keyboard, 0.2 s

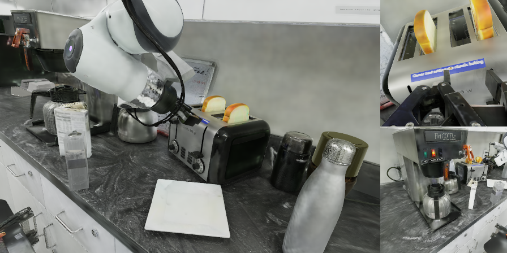R 27 178 578, 64 45 63, 55 30 -78, 51. Camera 382, 4 35 94, 99 -10 0

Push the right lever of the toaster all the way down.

> d3 r13 w34 k4 q3 l4 x1
